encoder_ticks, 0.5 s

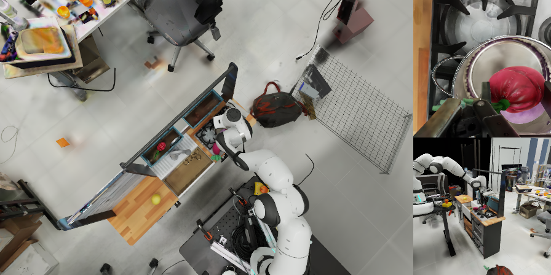R joints -44 66 24 -70 -31 135 -114, 674 -354 126, 7 -5 -100, -98 -20 -6, 51. Camera 509 -46 1499, 14 -12 -98, -66 -75 0
1544,2795,2318,1246,1690,3586,750,51

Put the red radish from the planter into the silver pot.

1557,2868,2308,1310,1686,3615,739,11
